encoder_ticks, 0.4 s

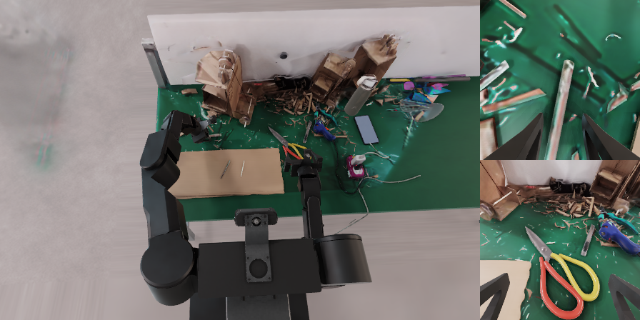R joints 2 5 -1 -113 -4 -1 44, 440 -223 117, 92 1 -38, 2 -100 2, 100. L joints 66 -14 -71 17 27 -65 -15, 600 166 16, 13 -46 -88, -96 -28 1, 39. Camera -40 44 1130, 42 -2 -91, -4 -100 0
2074,2111,2039,760,1997,2041,2544,100,2803,1888,1243,2245,2359,1311,1873,39

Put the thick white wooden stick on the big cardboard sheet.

2074,2111,2039,760,1997,2041,2544,99,2808,1908,1220,2194,2332,1310,1921,37
